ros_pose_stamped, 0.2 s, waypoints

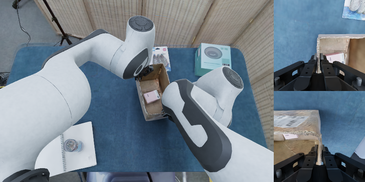R 423 -170 186, -6 35 -93, -98 -17 0, 8. L 588 -56 183, -2 0 -100, 16 -99 0, 5. Camera 267 -33 863, 35 -2 -94, -1 -100 2
right_pose: {position: {x: 0.4232, y: -0.1696, z: 0.1863}, orientation: {x: -0.753, y: 0.632, z: 0.139, w: 0.118}}
right_gripper: {position: 0.0079}
left_pose: {position: {x: 0.5880, y: -0.0562, z: 0.1830}, orientation: {x: 0.997, y: 0.081, z: -0.012, w: 0.000}}
left_gripper: {position: 0.0049}

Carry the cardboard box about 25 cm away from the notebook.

right_pose: {position: {x: 0.4304, y: -0.2135, z: 0.1876}, orientation: {x: -0.758, y: 0.628, z: 0.132, w: 0.113}}
right_gripper: {position: 0.0000}
left_pose: {position: {x: 0.5938, y: -0.0978, z: 0.1862}, orientation: {x: 0.996, y: 0.093, z: 0.001, w: 0.001}}
left_gripper: {position: 0.0001}
